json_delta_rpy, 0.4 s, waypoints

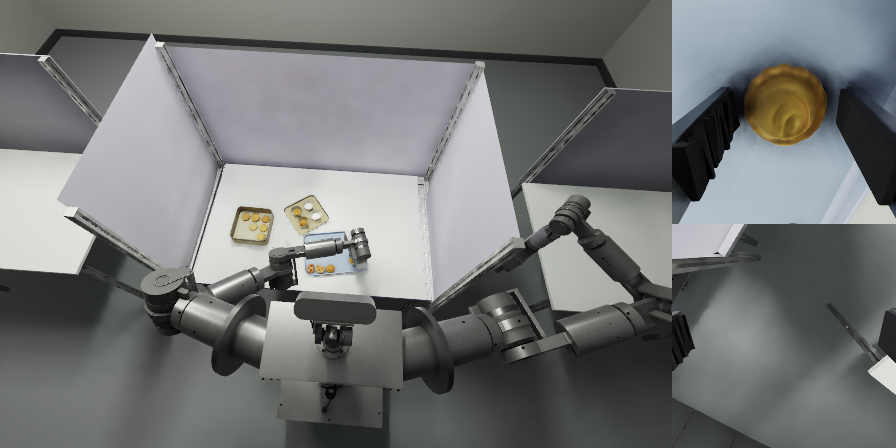R 291 -608 371, 1 0 -100, 64 -77 1, 96. L 390 -63 20, -1 0 -100, -91 -41 1, 50. Camera -146 -4 1428, 46 2 -89, 7 -100 1

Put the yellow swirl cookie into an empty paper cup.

{"left": {"position": {"x": 1.3, "y": 0.8, "z": -0.2}, "rotation": {"roll": 0.2, "pitch": -0.1, "yaw": 0.0}, "grip": 0.38}}
